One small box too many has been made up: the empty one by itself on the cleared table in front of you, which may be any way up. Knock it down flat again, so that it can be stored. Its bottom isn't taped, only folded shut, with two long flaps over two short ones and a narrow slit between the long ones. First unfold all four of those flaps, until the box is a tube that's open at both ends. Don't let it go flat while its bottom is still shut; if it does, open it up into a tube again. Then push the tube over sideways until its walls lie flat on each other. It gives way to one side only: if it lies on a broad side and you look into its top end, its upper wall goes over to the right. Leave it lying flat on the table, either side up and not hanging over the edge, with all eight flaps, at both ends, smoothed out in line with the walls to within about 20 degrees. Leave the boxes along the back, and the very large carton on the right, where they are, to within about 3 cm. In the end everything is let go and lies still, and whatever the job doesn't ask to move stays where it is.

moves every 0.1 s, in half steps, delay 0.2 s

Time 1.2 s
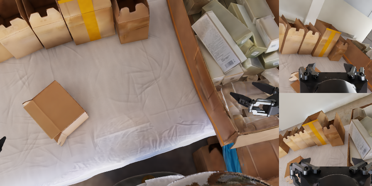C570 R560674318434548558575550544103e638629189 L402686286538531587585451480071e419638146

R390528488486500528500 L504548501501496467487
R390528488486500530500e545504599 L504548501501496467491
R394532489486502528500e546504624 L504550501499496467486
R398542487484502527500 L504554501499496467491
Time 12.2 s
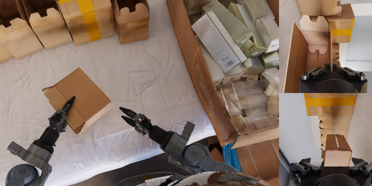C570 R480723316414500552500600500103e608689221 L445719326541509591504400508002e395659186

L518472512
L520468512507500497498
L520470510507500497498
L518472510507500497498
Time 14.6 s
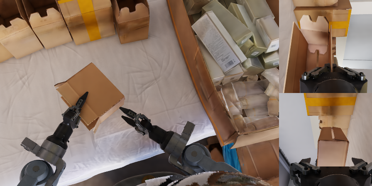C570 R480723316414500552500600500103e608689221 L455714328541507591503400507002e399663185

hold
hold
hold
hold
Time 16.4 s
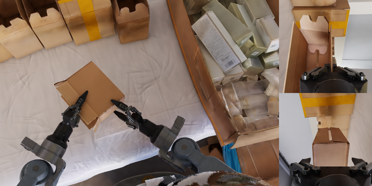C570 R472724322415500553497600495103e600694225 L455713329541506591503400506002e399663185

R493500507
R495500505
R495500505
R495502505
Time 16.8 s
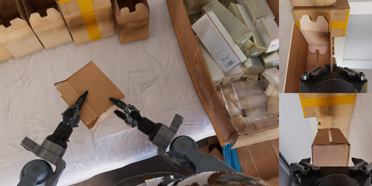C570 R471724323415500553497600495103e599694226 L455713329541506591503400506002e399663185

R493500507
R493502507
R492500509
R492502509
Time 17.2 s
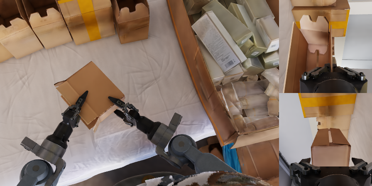C570 R470724325415500553497600495103e598695227 L455713329541506591503400506002e399663185

R495500505e505500517
R498500502498500500466e507498514
R502502500500500500466
R500498500500500500475
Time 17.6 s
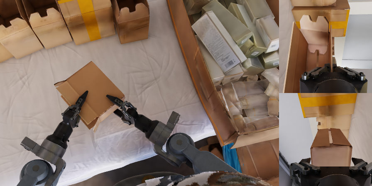C570 R469724325415501553497600494095e597695228 L455713329541506591503400506002e399663185

R500500500500500500485
R500500500500500498485
R500500500500500500485
hold
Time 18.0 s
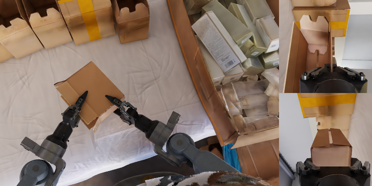C570 R469724325415500553497600494085e598695229 L455713329541506591503400506002e399663185

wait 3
L502498500500500500514
L502498500500500500507
L500500500500500500505
L498504500
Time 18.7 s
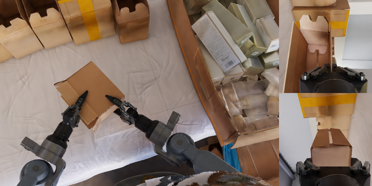C570 R469724325415500553497600494085e598695229 L456713329542506591502400505010e399663185

hold
hold
L498502500500500500512
L498502500500500500512
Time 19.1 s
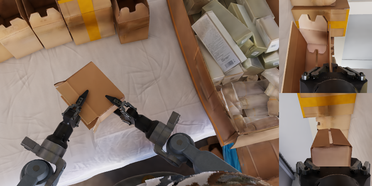C570 R469724325415500553497600494085e598695229 L456713329542506591502400506008e399663185

L500500500500500500509
hold
hold
hold
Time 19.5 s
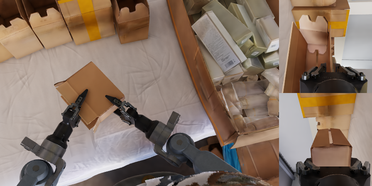C570 R469724325415500553497600494085e598695229 L455713329541506591503400506019e398663185

hold
L499500496
L497500493
L483498462
L470494435
L465498421
L467496422
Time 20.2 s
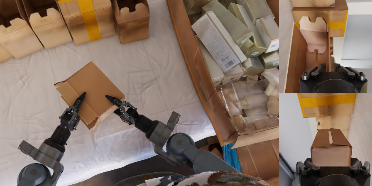C570 R469724325415500553497600494085e598695229 L452712322541506591502400505019e396657183

R500500500505500497490e508498510 L468498428
R502500500507500495490e510498512 L473500433e488442477
R504498501533500480490 L483502456498506500500e495466487
R504498503559500463490 L493504476498510500500
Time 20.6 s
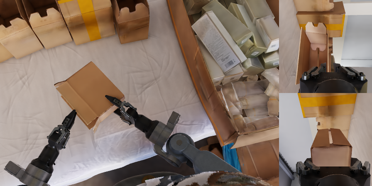C570 R469724326415501553499600497085e599695231 L446711307541506591502400505019e392645179

R504498503566500458490 L490506490502508500493
R505496503566500458490 L494510491502508500493
R506498501566502458490 L495512493500510500491
R505498503566502458490e508496510 L495508495500510500495
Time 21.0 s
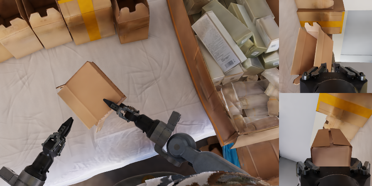C570 R470724326416501554527588540085e602694234 L445712304548505588502400504014e391642178

R504498501566500458490e507498507 L495510497500510500500
R507500506564502458490 L498512498502510500500
R505500503564502456490 L498512502502508500500
R504496501566502456490 L500512502500508498500
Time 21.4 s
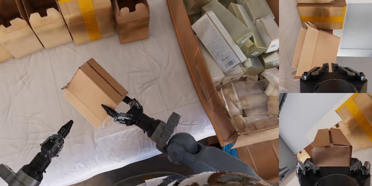C570 R471723327417501555549547573085e604693238 L445713303554504584502400503009e390643180

R504494501566500458490 L501512504500510498491
R504496501564500458490 L501512506502510500491
R505498503564500456490e504498499 L502512509502508500500
R504498501564500456490e503500496 L504514509500508500500
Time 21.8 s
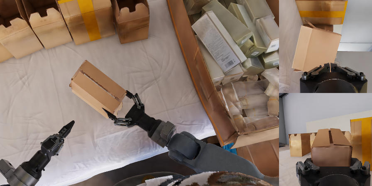C570 R472723328418501557557490582085e606692240 L446715304560503580501400502000e391647182

R508498502564502458490 L506514511500508498500
R505498497564500458490 L505514513502508498500
R504498501564500456490 L507516516502510500500
R504496501564500456490 L509516518502510500500e498522530
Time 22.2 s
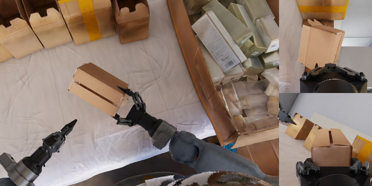C570 R473723328419501558545437563085e607691242 L448717305565501576500400501000e392652185

R502496498562500456490 L508516520502508498500e497520534
R502498498562500456490e508494512 L512520519500508500500
R502496498555500462490e507496507 L510516520500508500500
R504500499543500468490 L509512518500506500500
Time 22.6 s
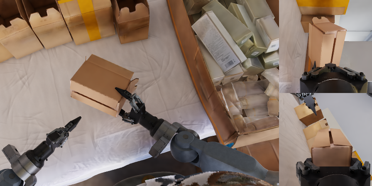C570 R474722329419500559518405524085e610690245 L451721309571500571500400500000e393657190

R500500498529498479490 L503510513
R498500498519498486490 L503508507500502500500e489496526
R499502496510498492490 L500506502e487490524
R501504496 L496504501
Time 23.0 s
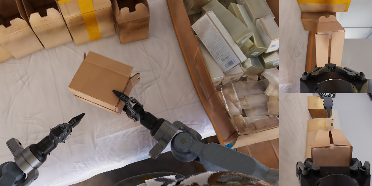C570 R474722329420499560501400501085e610689247 L453722312573499569499400500000e393660193

R499502496 L498502502
R497502495
R497502495
R497502495
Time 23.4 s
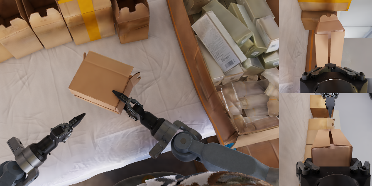C570 R475722329420500560500400500085e611689248 L453722312573499568499400500000e392660195

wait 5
L509500506
L518500514
L525496517502502498500
L527494518e500510520
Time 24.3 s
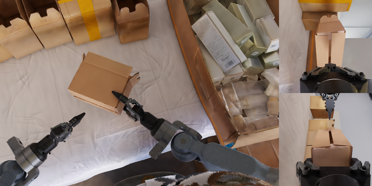C570 R474722329419500559500400500085e611688248 L454723313573500569500400500000e392660196

L527498518e497506524
L525498515500502498500
L523496519
L518498520
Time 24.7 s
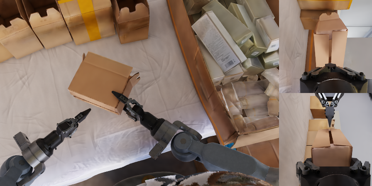C570 R474722329419500559500400500085e611688248 L459723317573499568499400499000e393662199

L513500515
L512498513e494498519
L513500515e493496523
L511498515
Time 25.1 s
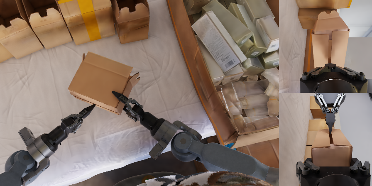C570 R474722329419500559500400500085e611688248 L462723320573498568498400499000e394664201

L508498512
L504498499500500500514
L500498492500500500507
L498498489500500498507
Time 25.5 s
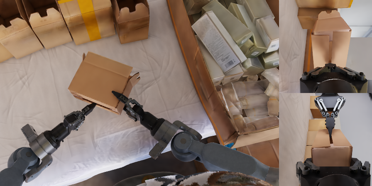C570 R474722329419500559500400500085e611688248 L463723322574499568499400499000e393664204

L500496492500500498512e490488508
L500496490500500498512e488484510
L500496492502502500510
R497498495 L501494494502502500507
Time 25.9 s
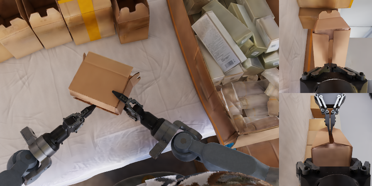C570 R475722330420500560499400500085e611688248 L462723320573499568499400500007e392662204

R497498495 L501494494502500498519
R497498495 L500494492500500498518
R495500493 L500494492500500498514
R494500491 L501492496502500498507
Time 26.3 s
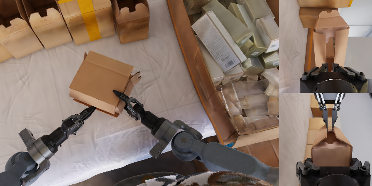C570 R475722330420500560499400499085e611688248 L461723318574499567499400500021e391661204

R494500491 L501492496502500498519
R493500493 L501492494502500498518e493488505
R493500493 L503492496502500498514e493488507
R498506498 L506488499502500498519
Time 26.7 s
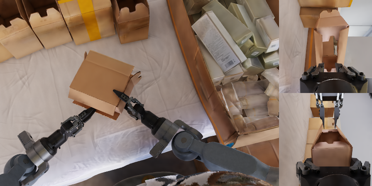C570 R475722329419499559500400499085e611688248 L460724316574499568499400500039e390659203

R504508501 L508488500502500498516
R504508501 L510486502503502496522
R504508501 L511482506503502496514
R502510500 L511482508503500496509
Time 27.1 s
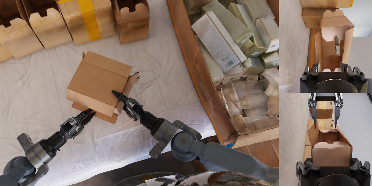C570 R474721329419499559501400499085e611688248 L460725315574500568500400500059e389658204

R502508498 L509484508
R505502505 L504492503
R505500507 L502496500
R505498507 L502496500
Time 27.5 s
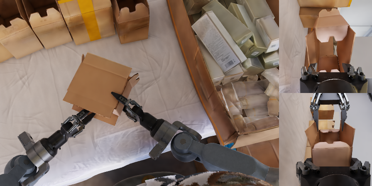C570 R474722328419500558500400500085e611688248 L461723316574499568499400499067e389658204

R505500507
R503500505
hold
hold
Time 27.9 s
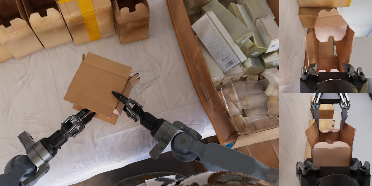C570 R474722329419500559500400500085e611688248 L461722316574498568499400499067e389658204

hold
L502500498500500500463
L502500500500500500463
L500500500500500500472
L498500500500500500490
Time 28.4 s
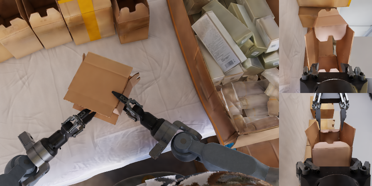C570 R474722329419500559500400500085e611688248 L461722316574498568499400499040e389658204

hold
hold
hold
hold
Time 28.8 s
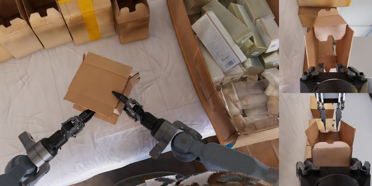C570 R474722329419500559500400500085e611688248 L461722316574498568499400499030e389659204

L509502506
L520500514
L527498518500500502500
L527496518
L529494518
L529496518498500500500
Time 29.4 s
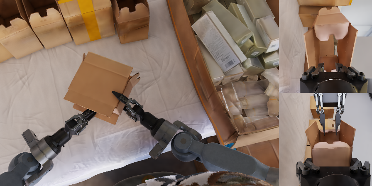C570 R474722329419500559500400500085e611688248 L465723319574500568500400500030e390660205

L527496518
L527496516
L529496516
L529496516
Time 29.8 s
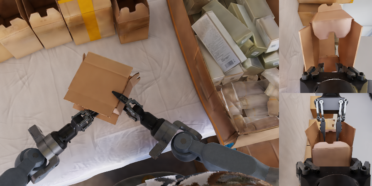C570 R474722329419500559500400500085e611688248 L470723322574500568500400501030e392663206

L520496502
L511498486
L504500472
L501500467
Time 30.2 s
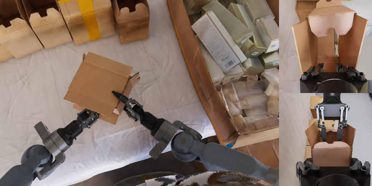C570 R474722329419500559500400500085e611688248 L474722323573500568500400500030e392664207

L501500467
L503500468
L503498468
L503498468
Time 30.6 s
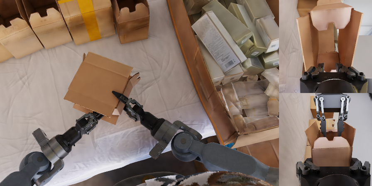C570 R474722329419500559500400500085e611688248 L473722317573500568500400500030e391661204

L503500468
L514500470
L522500474
L527498477
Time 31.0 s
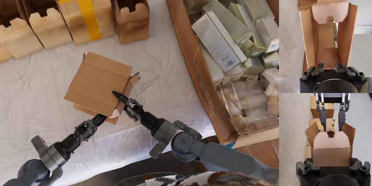C570 R474722329419500559500400500085e611688248 L473722312573500568500400500030e390659202

L518500483
L510500490
L506500493
L495500503500490502500
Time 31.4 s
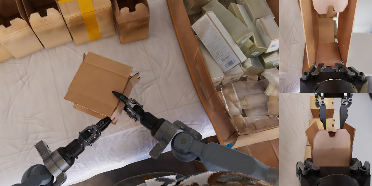C570 R474722329419500559500400500085e611688248 L476722309573500568500400500030e390658200

L483500513500480502500
L483498515500478500500e511506474
L485498515500478500500e514510472
L482498517500476498500
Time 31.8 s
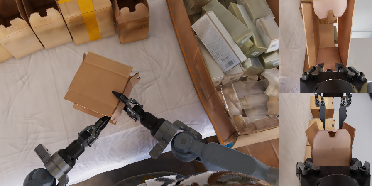C570 R474722329419500559500400500085e611688248 L473722311566501576501400500030e391658198

L485496515500478498500
L485498515500478500500
L482496517500476500500
L483498515500478498500
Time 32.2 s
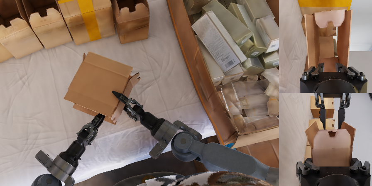C570 R474722329419500559500400500085e611688248 L469722314552501585501400500030e393661194

L485498515500478498500
L480498518500474500500
L484496517500478498500
L485498515500478498500
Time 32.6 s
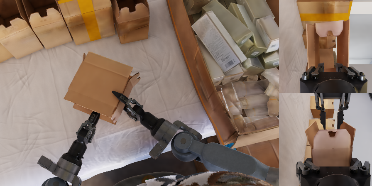C570 R474722329419500559500400500085e611688248 L464722318536501593502400500030e397664191

L478500518500474500500e533528476
L483498515498478500500e533528476
L480496516500478498500
L478496518500476498500
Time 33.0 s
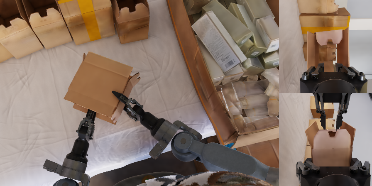C570 R474722329419500559500400500085e611688248 L460723321520501598501400501030e402669188

L483500515500476500500
L486498520500482500500
L489498524500488498500
L486498530500488500500
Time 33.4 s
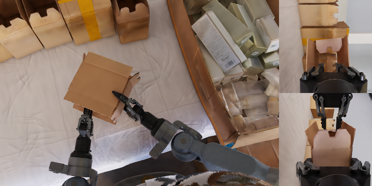C570 R474722329419500559500400500085e611688248 L456722325505501600501400501030e408674186

L490500520500490500500e529522496
L492498519500492500500e534524493
L488504520500490500500
L482502527500486500500
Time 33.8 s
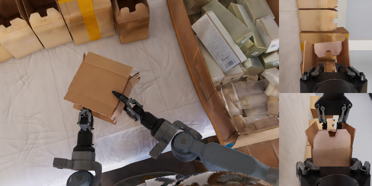C570 R475722329419500559500400500085e611688248 L454722329499501600501400501030e413679187

R499500496 L488500520500490500500
L489498504
L484500491e513498478
L481500482e513492468
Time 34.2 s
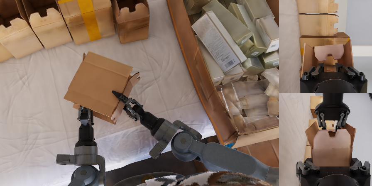C570 R474722329419500559500400500085e611688248 L452722333492500600500400500030e417682186

L480502476
L479500475
L478500477
L480498478
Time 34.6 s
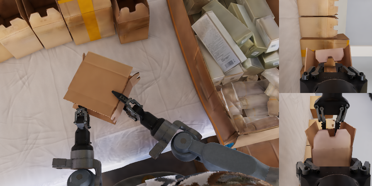C570 R474722329419500559500400500085e611688248 L448722328493501600501400501030e418680182

L482496478e503486474
L482498476e506486473
L477500485
L475498495
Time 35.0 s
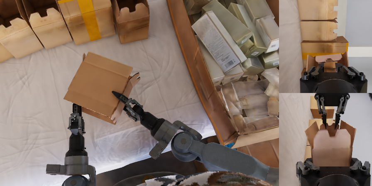C570 R474722329419500559500400500085e611688248 L444722324492500600501400501030e417677178

L469496500
L478500498
L488502498
L496502497
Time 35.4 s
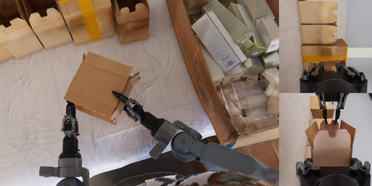C570 R474722329419500559500400500085e611688248 L439721323492500600501400500030e415675176

L495502487
L493502476
L494502470
L496498471
